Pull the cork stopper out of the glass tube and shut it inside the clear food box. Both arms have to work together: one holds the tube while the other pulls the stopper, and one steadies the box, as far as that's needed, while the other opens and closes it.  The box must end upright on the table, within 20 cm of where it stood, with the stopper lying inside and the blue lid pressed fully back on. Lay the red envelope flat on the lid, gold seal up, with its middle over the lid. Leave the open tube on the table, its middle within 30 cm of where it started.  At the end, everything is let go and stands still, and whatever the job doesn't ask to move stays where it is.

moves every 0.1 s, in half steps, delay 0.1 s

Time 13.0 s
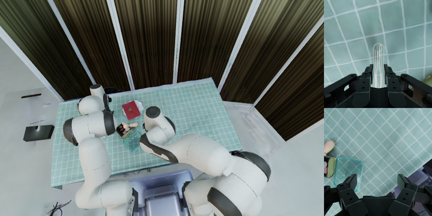C557 R484748364493599509584511447073e559637277 L390794418501598481600499499019e423664338

R398540501500464500493 L484488436504460503490
R398540501502462498500 L484486434504458503490
R398542503505462497500 L486486434504456503490
R401540506505462497500 L487486439504458501490
R399542505505462497500 L486488436504458501490
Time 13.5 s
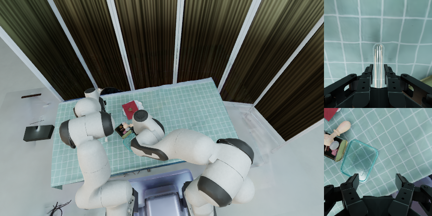C557 R467752362490599510594513467066e551636287 L387794409506598481597499523019e422660334

R397542505505460497500 L484488436504458503490
R401542506505462497500 L484488436502458502490
R398542503505462497494 L486488434502458502490
R396542503507460497494 L486488434502458502490
R398542503507462497494 L488488437502458502490
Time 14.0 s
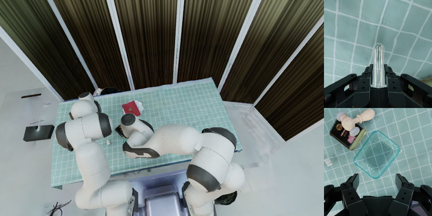C557 R450757362489599512599512489064e542638297 L384794401510598481589499546019e421657331

R396544503507462497500 L490496443502464502490
R394546502507460497500 L491502449502468502490
R400544503505462497500 L494508458502474502490
R400550502507460497495 L498504467504482503490
R400556503507458497495 L499500475504488503490
